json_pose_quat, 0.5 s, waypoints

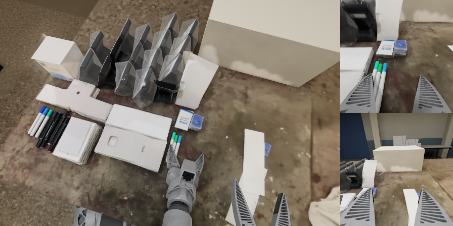R 329 -458 224, 87 -32 -37, -36 -93 -5, 119. L 466 -307 26, 70 -25 -67, -34 -94 -1, 117. Camera 386 -205 710, 34 -7 -94, -8 -100 5
{"right": {"position": [0.329, -0.458, 0.224], "rotation": [0.084, 0.812, -0.163, 0.555], "gripper": 0.119}, "left": {"position": [0.466, -0.307, 0.026], "rotation": [0.066, 0.900, -0.160, 0.400], "gripper": 0.117}}

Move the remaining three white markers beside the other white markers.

{"right": {"rotation": [0.084, 0.811, -0.163, 0.555]}, "left": {"position": [0.477, -0.296, 0.022], "rotation": [0.068, 0.900, -0.159, 0.399]}}
